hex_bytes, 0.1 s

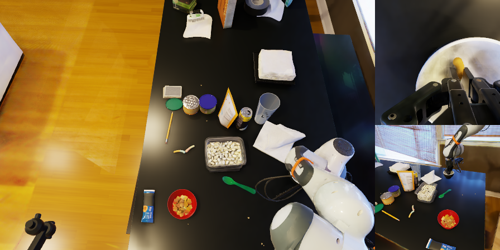R 511 1104 312, 0 100 0, -94 0 35, 11. Camera 1138, 0 89 46, 100 0 0

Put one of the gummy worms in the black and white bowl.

800800800800800800F87
